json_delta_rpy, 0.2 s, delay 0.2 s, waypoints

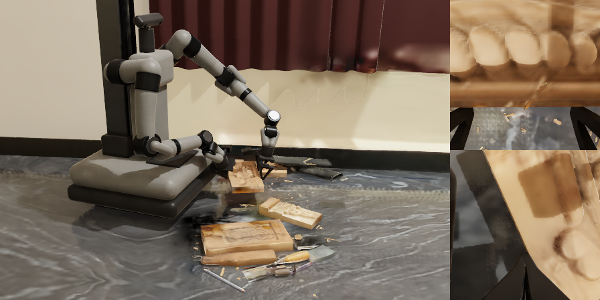R 265 153 81, 5 52 -85, 99 6 9, 0. L 393 248 80, -19 -8 -98, -43 90 1, 89. Camera 952 -1632 905, -34 88 -34, 93 36 0

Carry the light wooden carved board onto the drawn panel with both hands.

{"right": {"position": {"x": 30.0, "y": -5.5, "z": 28.0}, "rotation": {"roll": 1.5, "pitch": -5.1, "yaw": -1.5}, "grip": 0.04}, "left": {"position": {"x": -10.6, "y": -27.8, "z": 0.0}, "rotation": {"roll": -3.3, "pitch": 3.4, "yaw": 0.4}}}
